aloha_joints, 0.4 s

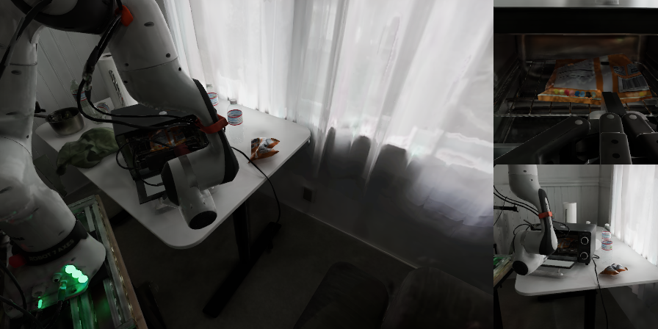R joints 1 27 -17 -150 86 85 3, 355 169 142, 17 99 -4, 99 -17 0, 0. Camera 178 -563 647, 41 65 -63, 82 -57 -6
[0.023, 0.472, -0.291, -2.616, 1.507, 1.488, 0.056, 0.00]

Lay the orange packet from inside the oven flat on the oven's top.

[0.046, 0.467, -0.253, -2.621, 1.562, 1.510, 0.061, 0.00]
